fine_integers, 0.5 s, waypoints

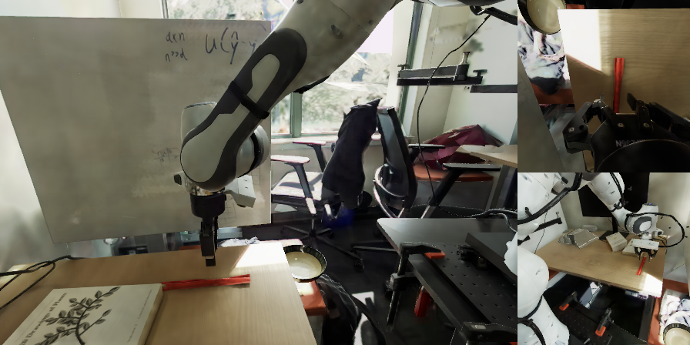R 650 -119 72, 0 1 -100, -11 99 1, 58. Camera 528 379 455, 2 -94 -33, -100 -2 -1
64985,-11906,7178,1664,-31361,-215,5789

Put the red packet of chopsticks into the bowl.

66409,-10969,5053,1701,-31289,-96,5789
